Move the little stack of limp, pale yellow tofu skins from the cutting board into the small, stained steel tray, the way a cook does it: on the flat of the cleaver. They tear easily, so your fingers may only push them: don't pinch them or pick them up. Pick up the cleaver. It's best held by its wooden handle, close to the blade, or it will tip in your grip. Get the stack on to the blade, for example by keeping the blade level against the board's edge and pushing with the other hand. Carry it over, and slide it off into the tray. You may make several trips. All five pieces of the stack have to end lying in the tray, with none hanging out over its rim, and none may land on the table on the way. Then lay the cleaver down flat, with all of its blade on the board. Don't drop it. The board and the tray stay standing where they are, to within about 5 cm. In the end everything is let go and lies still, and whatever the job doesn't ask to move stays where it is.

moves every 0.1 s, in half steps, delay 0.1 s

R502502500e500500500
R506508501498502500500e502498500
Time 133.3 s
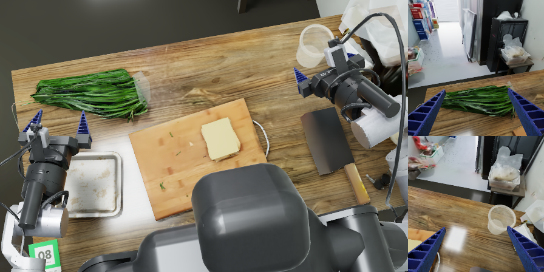C577 R568796371462556573589500546104e620771263 L414799339506527596600495495104e412767206

R512516500496506497500e504496499
R520522502497510495500e507494497
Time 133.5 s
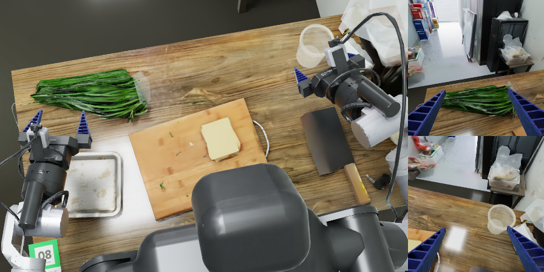C577 R569797371463557573589501545104e620771263 L414799339506527596600495495104e412767206

R524528500495512495500e509492497
R531534499495514495500e511488498
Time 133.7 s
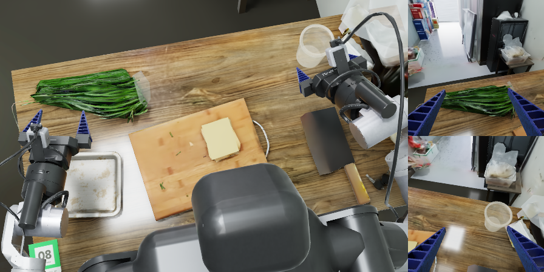C577 R571800371467558574591500541104e621770263 L414799339506527596600495495104e412767206

R537540499495516493500e511488496
R543544498496518491500e511486496
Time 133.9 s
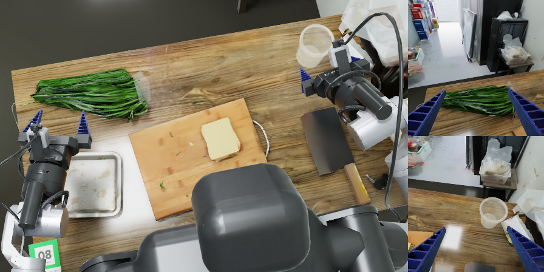C577 R575803371473560575593498535104e622769263 L414799339506527596600495495104e412767206

R545544496496520491500e513484498
R548544494496520489500e514482499
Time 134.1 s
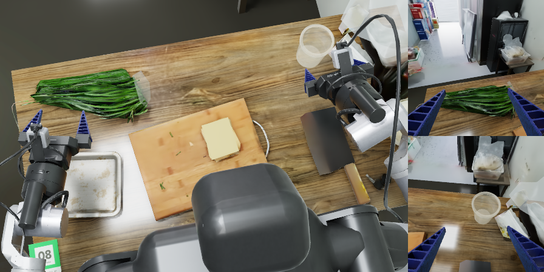C577 R579807372480562576596496528104e623768262 L414799339506527596600495495104e412767206

R550542493498520489500e515480497
R552542491500520490500e515480495
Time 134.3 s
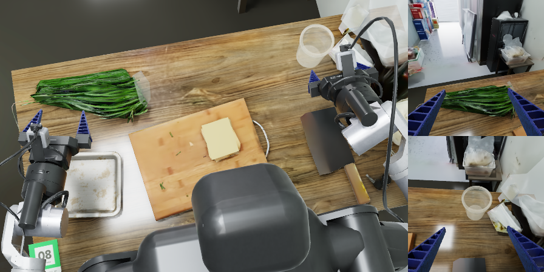C577 R585811371489563577598493521104e624766262 L414799339506527596600495495104e412767206

R553540487502518490500e515478495
R551538485504516489500e516476493
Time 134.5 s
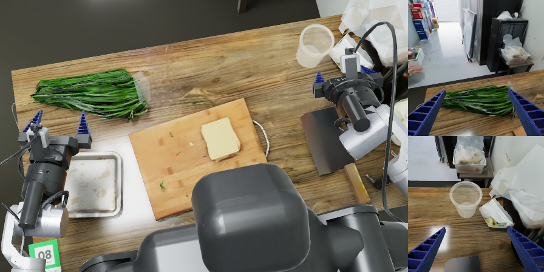C577 R590815371497562578599489513104e626764262 L414799339506527596600495495104e412767206

R550536485506514489500e515474495
R544534482506510491500e515474495
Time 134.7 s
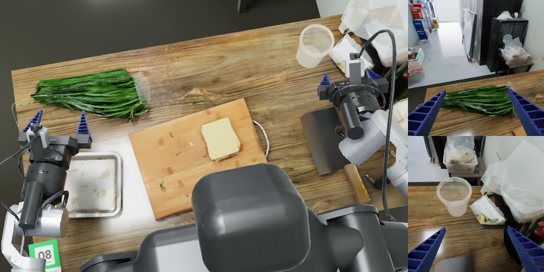C577 R596818370504560580599485506104e628761261 L414799339506527596600495495104e412767206

R543530477508508491500e515472495
R537528474508506491500e515472495
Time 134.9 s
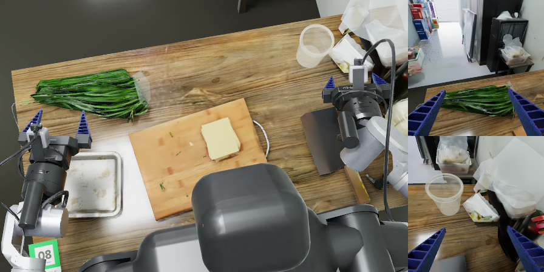C577 R600820368509557582598482502104e629758261 L414799339506527596600495495104e412767206

R530530471507502493500e515472497
R524528470507498495500e515470497
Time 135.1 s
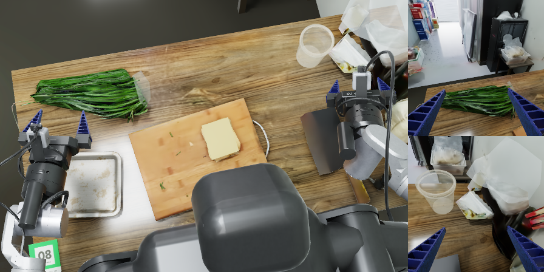C577 R604823366512554584598480499104e631756260 L414799339506527596600495495104e412767206

R519528463505496497500e513470496
R513528460504494499500e513470496
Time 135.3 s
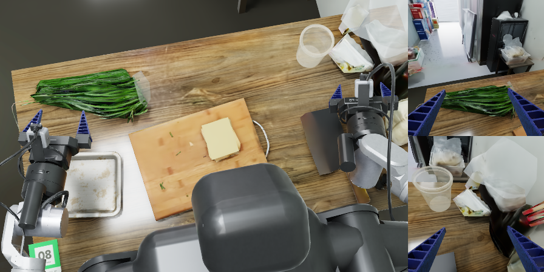C577 R606825363512551585598478499104e632752260 L414799339506527596600495495104e412767206

R508530455502490500500e513470498
R505532450500488502500e511468498
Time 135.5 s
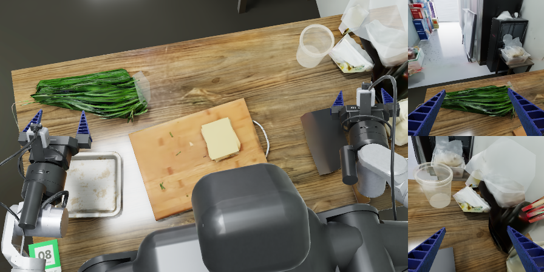C577 R607827359509549587598479501104e633749260 L414799339506527596600495495104e412767206

R502534445497488504500e510470500
R499536439495486505500e508472499
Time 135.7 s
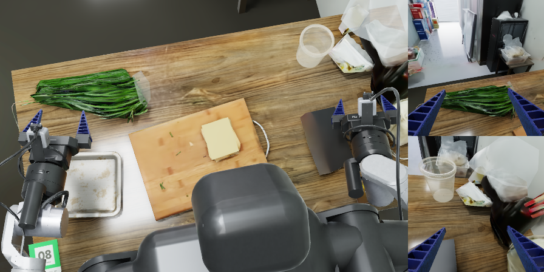C577 R607830355505548588598480505104e635746260 L414799339506527596600495495104e412767206

R496536434493486505500e508472499
R498536431489486504500e506472499
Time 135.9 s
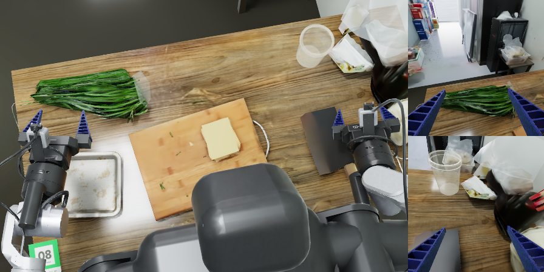C577 R606833349499549587598483511104e636743260 L414799339506527596600495495104e412767206

R496534430489486506500e506472499
R499534427487486506500e506474501
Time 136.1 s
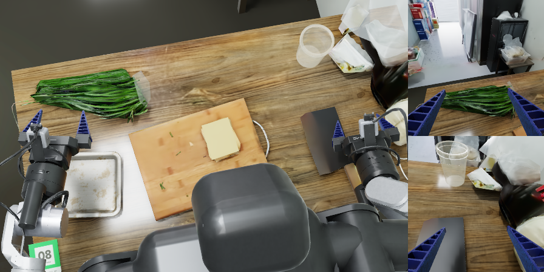C577 R605836342493552585598486516104e636740260 L414799339506527596600495495104e412767206

R499534425484488507500e504474501
R501530427484490507500e504476501
